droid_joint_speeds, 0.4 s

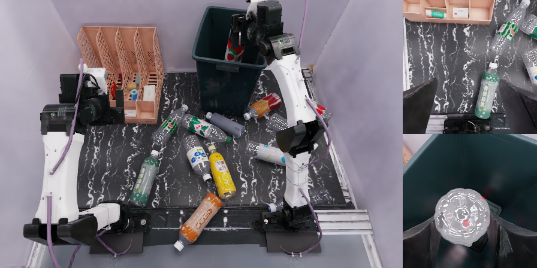R joints 17 125 150 -46 -5 3, 557 -119 386, 87 34 -35, 34 -94 -6, 57. L joints 0 68 89 -67 0 0, 266 307 315, 70 1 -71, 1 -100 0, 88. Camera -178 13 947, 51 0 -86, 0 -100 0

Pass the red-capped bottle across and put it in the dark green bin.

[0.00, 0.28, 0.08, -0.26, 0.05, 0.11, 0.82, 0.00, 0.00, 0.00, 0.00, 0.00, 0.00, 0.00]
